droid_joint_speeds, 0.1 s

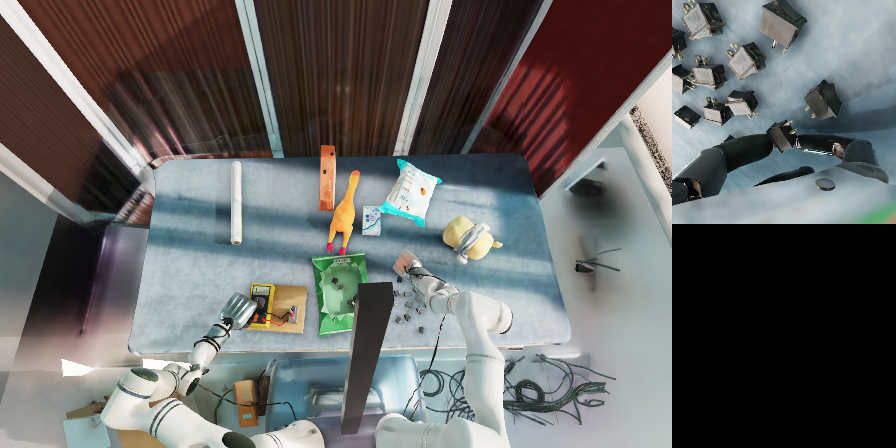R joints 74 -86 -15 -67 -37 19 -42, 492 -251 16, -11 -42 -90, 74 58 -36, 17, tips 5 98 109, -8 116 140, -16 79 91, -33 80 78, -49 78 65. L joints -32 -78 5 -78 89 53 7, 376 281 40, -3 -28 -96, 92 -39 9, 0, tips -14 100 105, 5 105 143, 11 79 90, 26 80 78, 42 87 67. Camera 51 23 1303, 45 -2 -89, -5 -100 -1

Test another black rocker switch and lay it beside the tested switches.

[0.10, -0.03, -0.12, -0.02, 0.16, 0.03, -0.03, 0.69, 0.000, 0.000, 0.000, 0.000, 0.000, 0.000, 0.000, 0.000, 0.000, 0.000, 0.000, 0.000, 0.000, 0.000, 0.000, 0.00, 0.00, 0.00, 0.00, 0.00, 0.00, 0.00, 1.00, 0.000, 0.000, 0.000, 0.000, 0.000, 0.000, 0.000, 0.000, 0.000, 0.000, 0.000, 0.000, 0.000, 0.000, 0.000]
